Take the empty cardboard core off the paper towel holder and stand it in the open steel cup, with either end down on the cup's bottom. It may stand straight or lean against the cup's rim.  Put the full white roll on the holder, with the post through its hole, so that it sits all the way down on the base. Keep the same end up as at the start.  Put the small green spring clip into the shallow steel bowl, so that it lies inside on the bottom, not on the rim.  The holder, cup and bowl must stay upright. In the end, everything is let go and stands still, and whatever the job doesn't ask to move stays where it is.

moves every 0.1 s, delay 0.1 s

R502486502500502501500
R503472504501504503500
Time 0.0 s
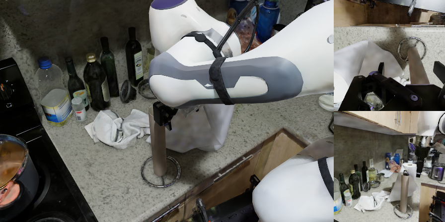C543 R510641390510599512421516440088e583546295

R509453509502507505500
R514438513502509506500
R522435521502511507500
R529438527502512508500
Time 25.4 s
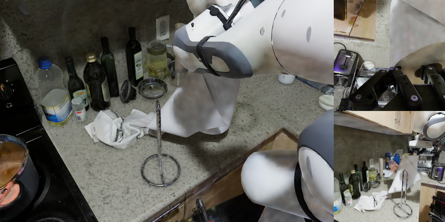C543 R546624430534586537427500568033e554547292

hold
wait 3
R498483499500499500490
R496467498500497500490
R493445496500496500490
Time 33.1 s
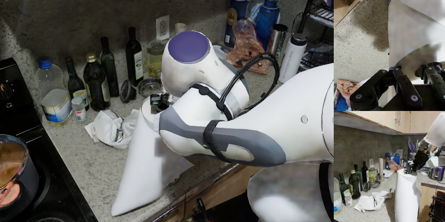C543 R505643401496588547400496498035e575554279

R500504501500502500508
R501504501
R501504501
R501504500
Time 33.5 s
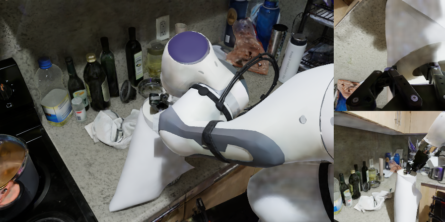C543 R505643402496588548400495500047e575554279

R500503500
hold
hold
hold
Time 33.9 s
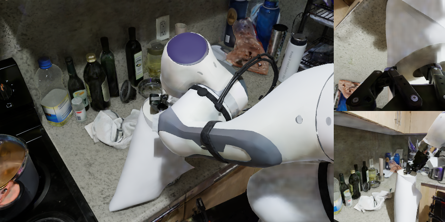C543 R505644402496588548400496500047e574554279

R500491497
R500481495
R501461490
R501443486
R504435503496503501500
R506436520494505502500
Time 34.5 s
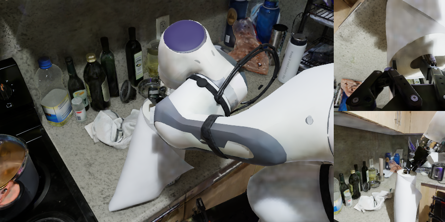C543 R505636401497588547400496502047e575555278

R509463543490508503500
R511490560488509502500
R510521565483512502500
R507540565480514503500
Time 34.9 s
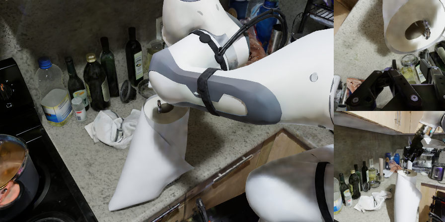C543 R507625410497591542401491512047e571552283

R502550562480514504500
R499554559482514505500
R498556557484513505500
R498555555485513504500
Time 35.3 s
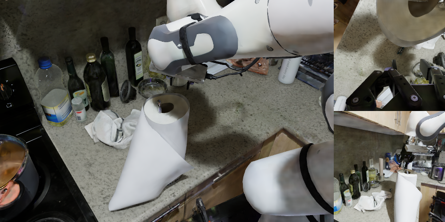C543 R510643429497598522405490531047e560540313

R499555555486513503500
R499555555486513503500
R500555556486513503500
R501556557486513504500
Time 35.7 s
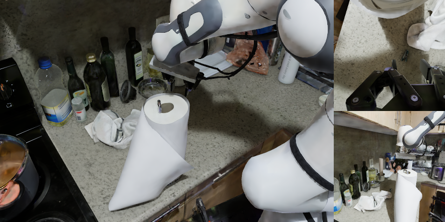C543 R510661442495600507412492546047e558540343

R502555557487513503500
R503554556487512503500
R503548550489511501500
R503541545489509500500
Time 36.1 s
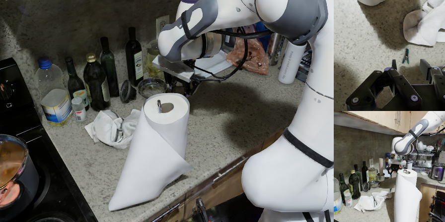C543 R511677454489599497419493558047e559547366

R503529536491506499500
R503520529493505498500
R503507520496502497500
R504498512498500497500
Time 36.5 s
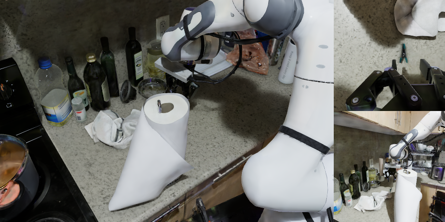C543 R511689463485598489424496565047e560557381

R504492507499499496500
R506489504500499496500
R506489503500498496500
R506490502500498496500
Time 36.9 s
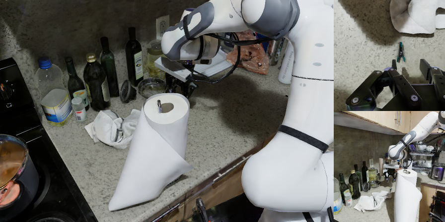C543 R510690465485598488425497566047e560560384

R506491501500498496500
R505493500500499497500
R503494499
R502496499
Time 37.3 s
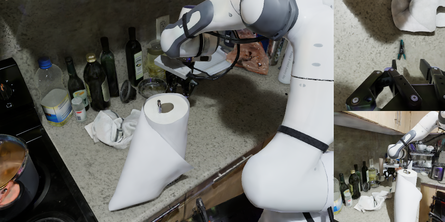C543 R511689466487598487424499565047e560559383

R502498499
R501500498
R501501498
R501501498
